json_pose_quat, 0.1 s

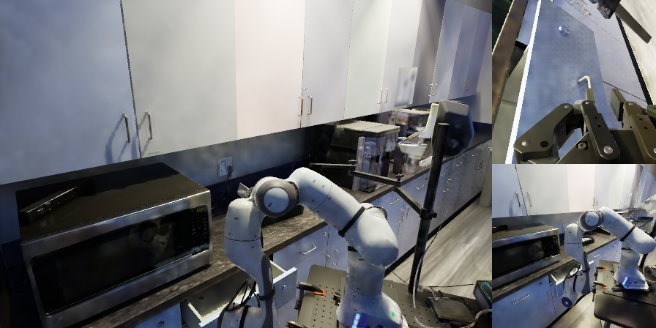R 333 11 76, -8 -91 -41, -50 39 -77, 28. Camera 111 872 999, 30 -90 -32, -95 -32 0
{"arm": {"position": [0.333, 0.011, 0.076], "rotation": [0.173, 0.200, -0.816, 0.515], "gripper": 0.028}}

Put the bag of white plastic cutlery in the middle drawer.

{"arm": {"position": [0.333, -0.003, 0.143], "rotation": [0.164, 0.061, -0.845, 0.505], "gripper": 0.034}}
